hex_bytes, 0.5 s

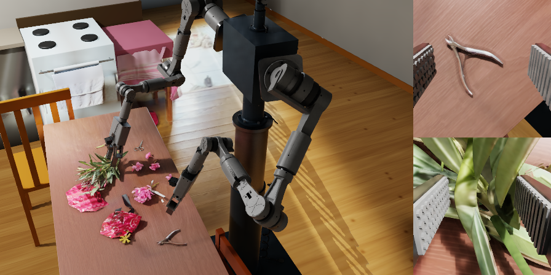R -424 1217 1596, -33 92 -20, -53 -1 84, 47. L -114 1103 1186, -35 92 15, 40 0 92, 65. Base. Camera 1261, 0 56 83, 100 0 0

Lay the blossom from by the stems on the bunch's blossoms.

7EB7EC80780D7F88021BA8008008008008008002D2800800800
